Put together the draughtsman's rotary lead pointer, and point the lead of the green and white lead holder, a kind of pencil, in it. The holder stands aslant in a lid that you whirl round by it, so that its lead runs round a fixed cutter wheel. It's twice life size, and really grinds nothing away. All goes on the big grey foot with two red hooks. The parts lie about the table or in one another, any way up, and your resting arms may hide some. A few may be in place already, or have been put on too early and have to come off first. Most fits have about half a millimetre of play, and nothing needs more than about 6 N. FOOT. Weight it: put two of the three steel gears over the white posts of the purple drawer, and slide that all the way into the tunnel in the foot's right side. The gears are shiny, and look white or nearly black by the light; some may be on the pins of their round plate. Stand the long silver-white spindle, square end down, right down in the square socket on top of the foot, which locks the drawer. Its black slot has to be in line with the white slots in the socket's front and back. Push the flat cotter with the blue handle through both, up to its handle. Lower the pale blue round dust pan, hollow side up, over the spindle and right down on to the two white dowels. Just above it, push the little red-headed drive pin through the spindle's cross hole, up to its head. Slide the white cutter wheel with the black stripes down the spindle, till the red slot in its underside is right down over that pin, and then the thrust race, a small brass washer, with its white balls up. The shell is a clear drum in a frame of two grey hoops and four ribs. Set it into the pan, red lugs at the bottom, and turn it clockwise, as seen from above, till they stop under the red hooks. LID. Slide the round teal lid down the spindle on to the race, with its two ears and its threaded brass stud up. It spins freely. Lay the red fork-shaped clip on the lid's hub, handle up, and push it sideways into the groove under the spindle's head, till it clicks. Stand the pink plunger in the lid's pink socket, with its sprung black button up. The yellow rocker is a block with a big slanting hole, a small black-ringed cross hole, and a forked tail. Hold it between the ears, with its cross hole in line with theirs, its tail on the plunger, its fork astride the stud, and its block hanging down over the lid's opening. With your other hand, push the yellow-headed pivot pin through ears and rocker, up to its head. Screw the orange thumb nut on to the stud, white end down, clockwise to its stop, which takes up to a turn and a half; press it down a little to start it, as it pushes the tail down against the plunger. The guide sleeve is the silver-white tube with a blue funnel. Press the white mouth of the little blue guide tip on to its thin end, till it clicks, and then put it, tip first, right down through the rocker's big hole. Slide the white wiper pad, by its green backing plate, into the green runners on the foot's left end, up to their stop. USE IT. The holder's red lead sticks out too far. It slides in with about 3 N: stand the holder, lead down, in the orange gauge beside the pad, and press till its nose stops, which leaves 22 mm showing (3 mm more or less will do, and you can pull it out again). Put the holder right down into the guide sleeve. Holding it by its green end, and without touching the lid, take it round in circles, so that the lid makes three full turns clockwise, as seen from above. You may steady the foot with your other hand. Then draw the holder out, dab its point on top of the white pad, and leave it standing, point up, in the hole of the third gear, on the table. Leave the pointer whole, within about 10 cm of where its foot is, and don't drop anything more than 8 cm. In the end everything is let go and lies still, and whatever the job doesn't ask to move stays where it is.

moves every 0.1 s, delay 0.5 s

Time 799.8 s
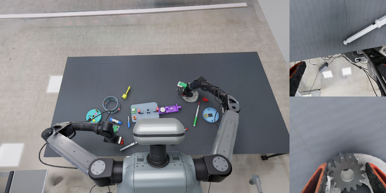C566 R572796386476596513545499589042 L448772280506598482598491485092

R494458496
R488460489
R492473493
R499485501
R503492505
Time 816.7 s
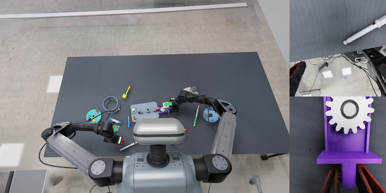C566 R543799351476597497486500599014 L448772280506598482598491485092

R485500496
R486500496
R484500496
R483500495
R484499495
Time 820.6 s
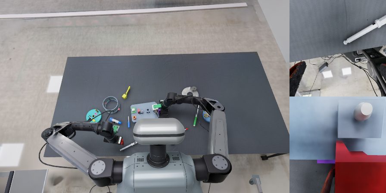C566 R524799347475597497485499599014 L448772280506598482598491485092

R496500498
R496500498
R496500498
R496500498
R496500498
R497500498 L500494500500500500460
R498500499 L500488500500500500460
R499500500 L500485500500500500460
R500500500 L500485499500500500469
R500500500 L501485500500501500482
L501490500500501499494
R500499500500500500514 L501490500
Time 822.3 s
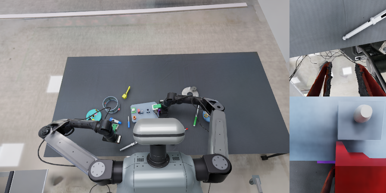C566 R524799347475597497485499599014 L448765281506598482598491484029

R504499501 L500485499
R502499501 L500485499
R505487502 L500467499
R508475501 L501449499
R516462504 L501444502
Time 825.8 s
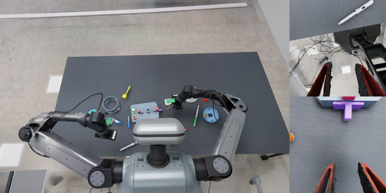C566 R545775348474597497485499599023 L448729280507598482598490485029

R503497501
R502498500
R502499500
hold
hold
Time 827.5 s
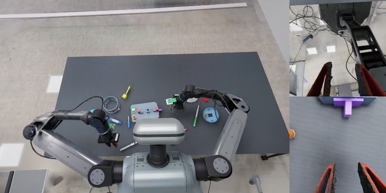C566 R547774348474597497485499599023 L453730270517589458598482503029

L528472519442471508500
L524480534439472510500
L520494547437474513500
L514512555435476514500
L507531558434477515500
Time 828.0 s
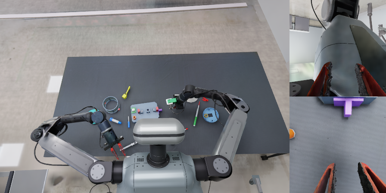C566 R547774348474597497485499599023 L470716257554527421580511559029

L499551555435480515500
L492567546436482514500
L486580533437484514500
L479587517439485513500
L475589502443486512500
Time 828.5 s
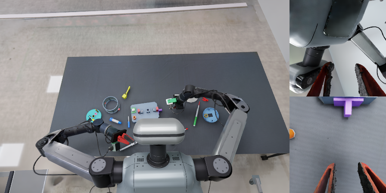C566 R547774348474597497485499599023 L480713278587466464545584529029

L472586487447488511500
L471579477452489510500
L472569470458490509500
L475556467465491507500
L478543470472493506500
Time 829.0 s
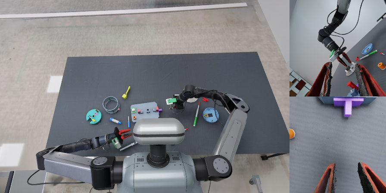C566 R547774348474597497485499599023 L475751295594483528531571438029

L483530476479495504500
L489517486488497503500
L494507495496499501500
L497501500
L498500500
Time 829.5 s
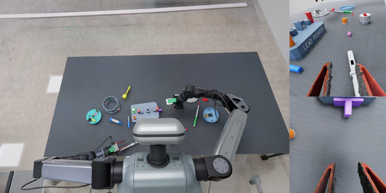C566 R547774348474597497485499599023 L463786282588524542540512409029

hold
hold
L499499501
hold
hold
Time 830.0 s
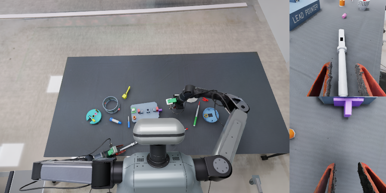C566 R547774348474597497485499599023 L460793276585533540543499410029

hold
L502504502
L506509504
L509512505
L509507503
L510506504
L512506506500500501500
L513506506
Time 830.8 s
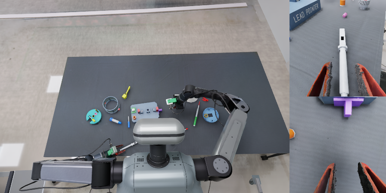C566 R547774348474597497485499599023 L459794276585533541543500410029

L513503505
L513503505
L509502504
L506501502
L503501501
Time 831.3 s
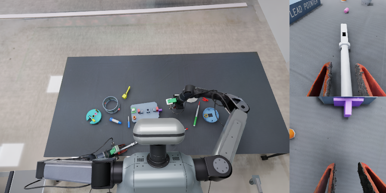C566 R547774348474597497485499599023 L462798278584534541544500410029

L502500501500500500471
L502500501500500500471
L502500501500500500486
L502500500500500500489
L502500500500500500489
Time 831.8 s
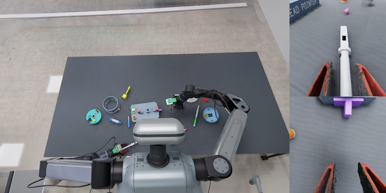C566 R547774348474597497485499599023 L466799280585534541544499410029

L501500500500500500489
L501492499
L501484499
L500474501
L497469502
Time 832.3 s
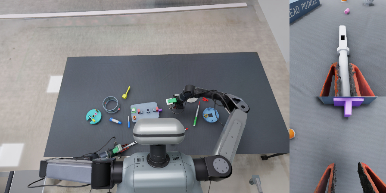C566 R547774348474597497485499599023 L466799280584534541544500410012

L497479501
L497491500
L498498500
L499497500
L500498501
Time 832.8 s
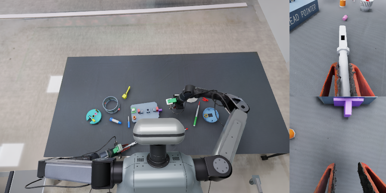C566 R547774348474597497485499599023 L468793280585534541544499410012

L500498501
L500498500
hold
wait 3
L500499502501500499490
L502497506505501499490
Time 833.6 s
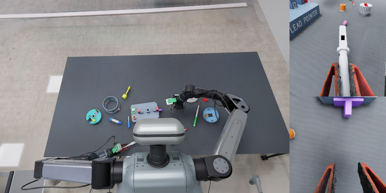C566 R547774348474597497485499599023 L467790280585534541544499410012

L504496513510502500490
L507493520515502500490
L511489525520503498490
L514485529524504497490
L517482531528504498490
L520477532532505497490
L523472531535506496490
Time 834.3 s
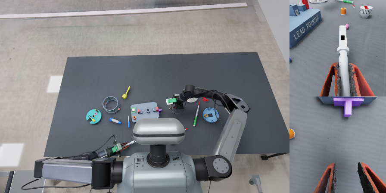C566 R547774348474597497485499599023 L467788283585530542542508410012

L525468529538507495490
L527464524540508494490
L529462519543508494490
L530462512544509494490
L530464506545511493490
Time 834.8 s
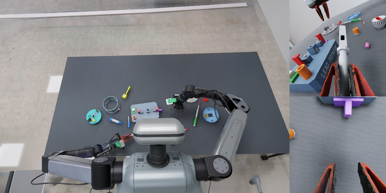C566 R547774348474597497485499599023 L474777297590506544535551421012

L529466500547512492490
L529471495548513492490
L528478491548515493490
L526485489547516493490
L523493488547518493490
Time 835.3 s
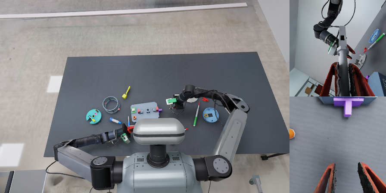C566 R547774348474597497485499599023 L486758307594473521532591474012

L520501490547519494490
L517507495545520495490
L514512500543521496490
L512517507542521498490
L510519515541521500490
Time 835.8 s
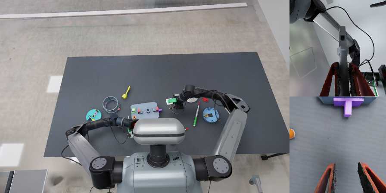C566 R547774348474597497485499599023 L498747303589469467543578544012

L507518522539521501490
L505517528537521503490
L504514534534520504490
L503510538531519505490
L502505541529517507490
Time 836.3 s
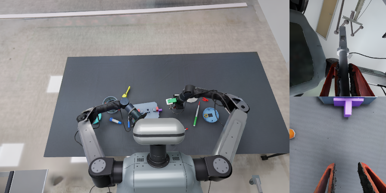C566 R547774348474597497485499599023 L503753302568512427568527568012

L502501542527516508490
L503496540524514507490
L503493537521512507490
L502491533518510507490
L502491530515507506490
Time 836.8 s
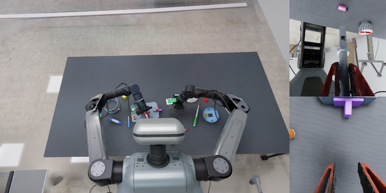C566 R547774348474597497485499599023 L502762318537563432589496545012

L502491524512506505490
L502493517508504504490
L502495510505502502490
L502498505
L501499502
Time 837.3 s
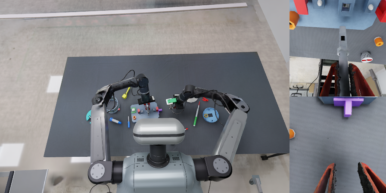C566 R547774348474597497485499599023 L501760337513589456598497522012

L501499501
L501499501
L501499502
L501499502
L501499501
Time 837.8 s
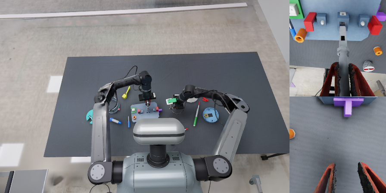C566 R547774348474597497485499599023 L500757343506593465599499517012

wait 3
L500501501
L500502500
L501503500499500500490
L501503499
L501504499498501500490
L500504498
L501504498
L500504498
L500504498498501500490
L500504498
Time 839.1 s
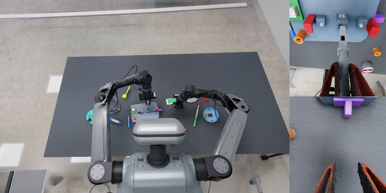C566 R547774348474597497485499599023 L501757344507594466599499517012

L501503498
L501501498
L500501498
L500501498
L500501498
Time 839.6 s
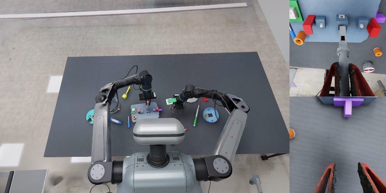C566 R547774348474597497485499599023 L501759344506593464599500516012

L500501498
hold
hold
hold
hold
L499500500
L498501499
L497501499499500500490
L498500499
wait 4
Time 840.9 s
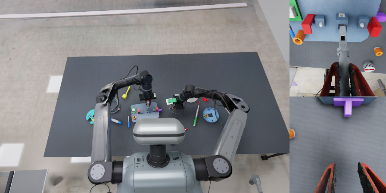C566 R547774348474597497485499599023 L501759343506593463599500515012

L499500502
L499501503501499500490
L499501503
L499500503
L499500502
L499501502
L499501502
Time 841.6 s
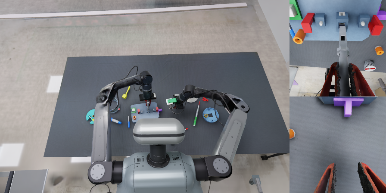C566 R547774348474597497485499599023 L501759343506592462599500514012

L499500502
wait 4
L500500500
L500500499
L502503499
L504507499
L504509499
L503510499
L502510500
L501510500
L501510500
L501510500
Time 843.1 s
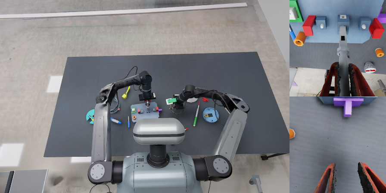C566 R547774348474597497485499599023 L500761344506593463599500515012

L501510500
L501510500
L501506500
L501505500
L501506500
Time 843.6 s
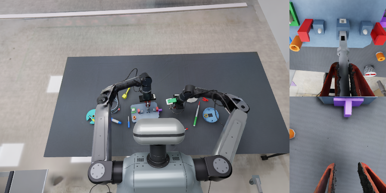C566 R547774348474597497485499599023 L501766343506593463599500516012

L501507500
L501507500
L501506500
L501505500
L501504500
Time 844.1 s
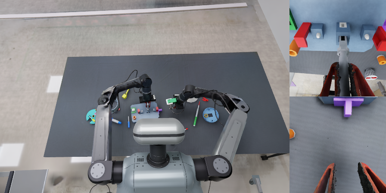C566 R547774348474597497485499599023 L501769343506593463599500516012

L501504500
L501505500
L501504500
L501503500
L500503500
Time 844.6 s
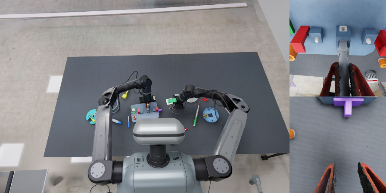C566 R547774348474597497485499599023 L501772343506593463599500516012

L500503500
L501503500
L501503500
L501503500
L501503500
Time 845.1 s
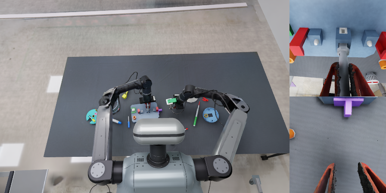C566 R547774348474597497485499599023 L501774343506593463599500516012

L501503500
L500503500
L500503500
L501504500
L500504500
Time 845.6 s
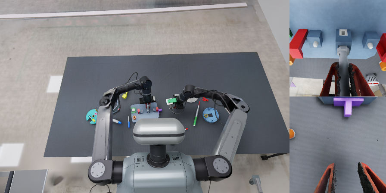C566 R547774348474597497485499599023 L501775343506593463599500516012

L500503500
L500503500
L501503500
L501503500
L500503500
L500503500
L500503500
L500503500
L500501500
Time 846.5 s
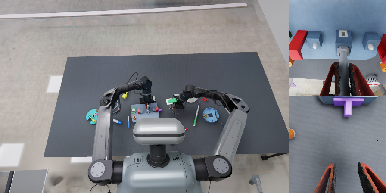C566 R547774348474597497485499599023 L501776343506593463599500516012

L500500499
L500500500501500500514
L501500499501500500514
L501499498500501500510
L502496498
L501496499
L501495499
L500487503
L499479506
L499469510500500500508
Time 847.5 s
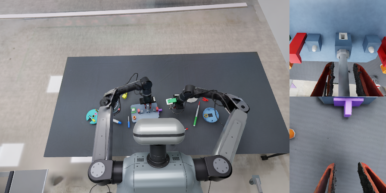C566 R547774348474597497485499599023 L501777344506593464599500516024

L499465509500500500508
L500478505500500500505
L500492501
hold
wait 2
L498499500500501500500
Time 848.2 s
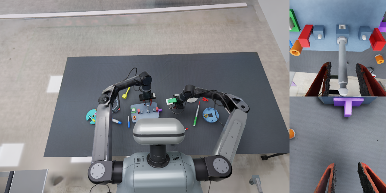C566 R547774348474597497485499599023 L500765347506593463599499516031

L494499504502505499500
L487499509505510497500
L480499513508514496500
L472498517509517496500
L467495521511519495500
L466494521512521495500
L464493521512522496500
L464493520511523498500
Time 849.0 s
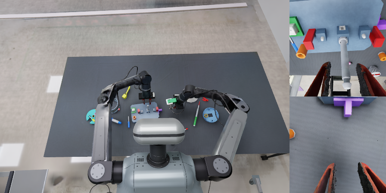C566 R547774348474597497485499599023 L498764348505594466600496504032

L465492519511522499500
L468491517510521499500
L471491514509519499500
L475492512508515500500
L481494509506511501500
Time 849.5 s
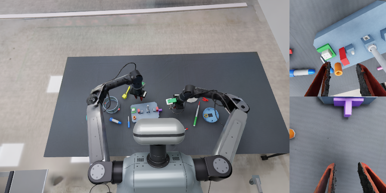C566 R547774348474597497485499599023 L483763356502598483593492463032

L489495506504506500500
L496497503502503500500
L498498502
L499498501
L500498501
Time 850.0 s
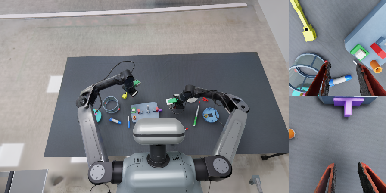C566 R547774348474597497485499599023 L469760363499600497574499433032

L500498501
L500498502
L499499501
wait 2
L504501495499503499500
L515503478495512497500
L528507454489523494500
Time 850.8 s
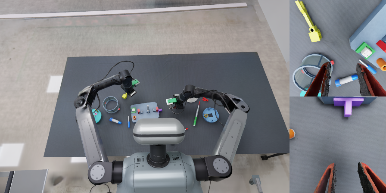C566 R547774348474597497485499599023 L467759364499600500571501429032

L537508430484533491500
L537508410480541489500
L531502396478546487500
L521494389476547486500
L509487388475547485500
L498482394476545485500
